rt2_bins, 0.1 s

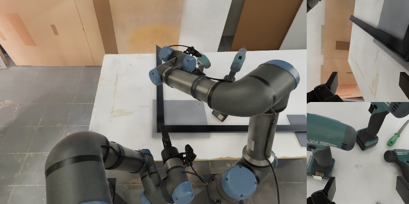R 629 -268 181, 19 -72 -67, -86 -45 24, 87. L 235 -22 189, 93 15 -33, -31 -15 -94, 88. Camera -142 26 997, 57 -1 -82, -3 -100 -2

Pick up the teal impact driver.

0 138 147 126 123 119 132 0 128 128 128 128 128 128 0
